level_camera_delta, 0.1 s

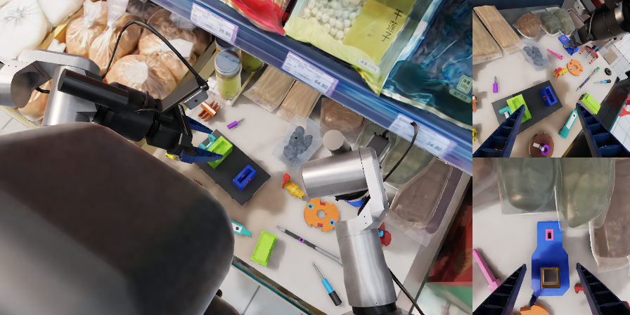R 289 841 218, 40 90 17, 77 -23 -59, 70. L -51 700 274, 76 65 -1, 31 -38 -87, 72. Camera 886, 0 94 33, 100 0 0

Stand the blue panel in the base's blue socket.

R500500500500500500499 L500500500500500500499
